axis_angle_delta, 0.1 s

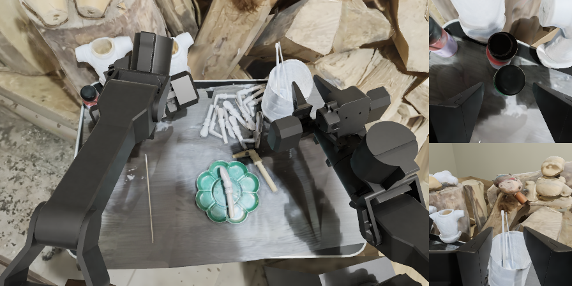R 369 -187 179, 98 9 -18, 9 -100 -1, 35. L 457 84 57, 46 8 -88, 17 -99 1, 55. Camera 148 27 671, 31 -9 -95, -24 -97 1

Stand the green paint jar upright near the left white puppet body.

right position: -1.7 -0.2 0.7; rotation: 0.29 0.67 -0.68 0.3; gripper: 3.6
left position: 1.5 0.1 -1.3; rotation: -0.17 0.59 0.79 1.8; gripper: 5.6
